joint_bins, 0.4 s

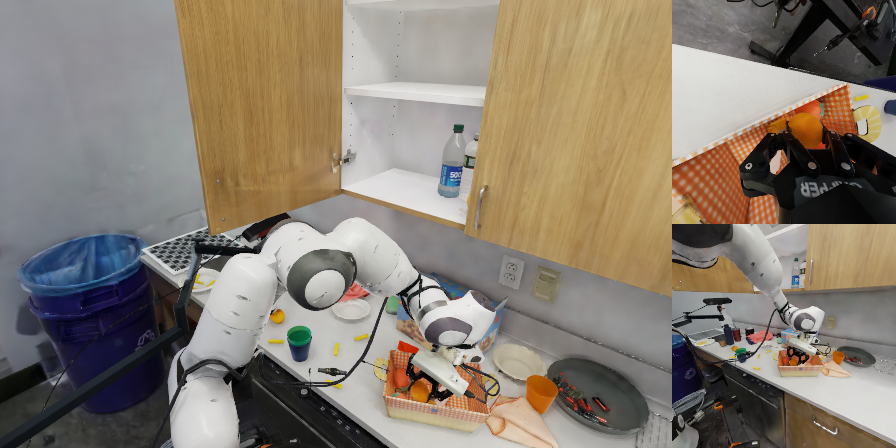R joints -7 25 -1 -112 13 120 -42, 534 -33 82, -26 23 -94, -39 87 32, 48. Camera -51 -567 938, 47 78 -42, 86 -52 0

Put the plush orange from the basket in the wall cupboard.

126 91 133 126 131 110 136 25
